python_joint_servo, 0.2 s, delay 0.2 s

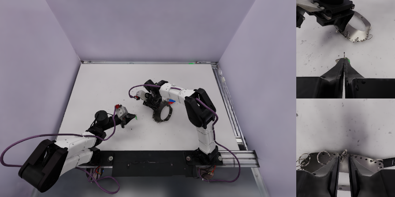R joints 40 121 89 -47 -8 -34, 315 -36 29, 6 24 -97, 96 -26 0, 13. L joints -27 63 6 47 34 5, 219 93 113, 48 -86 -16, -87 -48 1, 3. Camera -110 11 854, 52 -1 -86, -1 -100 0
right.servo_j([0.694, 2.108, 1.553, -0.815, -0.142, -0.588])
right.gripper.move(0.013)
left.servo_j([-0.463, 1.107, 0.112, 0.817, 0.593, 0.086])
left.gripper.move(0.003)

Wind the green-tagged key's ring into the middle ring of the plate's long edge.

right.servo_j([0.689, 2.124, 1.588, -0.834, -0.143, -0.592])
left.gripper.move(0.000)
